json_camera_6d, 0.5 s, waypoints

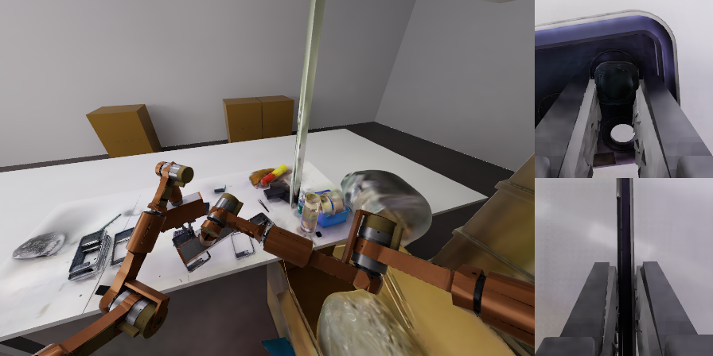R -225 248 622, -35 47 81, 75 -38 55, 4. L -304 206 671, 0 82 57, 84 -30 44, 8. Base. Camera 648, 0 -82 -57
{"right": {"position": [-0.225, 0.248, 0.622], "rotation": [-0.568, -0.793, 0.219, 0.745, -0.382, 0.546], "gripper": 0.004}, "left": {"position": [-0.304, 0.206, 0.671], "rotation": [-0.535, -0.485, 0.692, 0.845, -0.305, 0.440], "gripper": 0.008}, "base": [0.000, 0.000, 0.000]}

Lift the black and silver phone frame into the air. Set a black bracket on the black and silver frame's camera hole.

{"right": {"position": [-0.224, 0.250, 0.623], "rotation": [-0.570, -0.792, 0.219, 0.745, -0.386, 0.543], "gripper": 0.000}, "left": {"position": [-0.304, 0.208, 0.673], "rotation": [-0.535, -0.486, 0.691, 0.845, -0.305, 0.439], "gripper": 0.023}, "base": [0.000, 0.000, 0.001]}
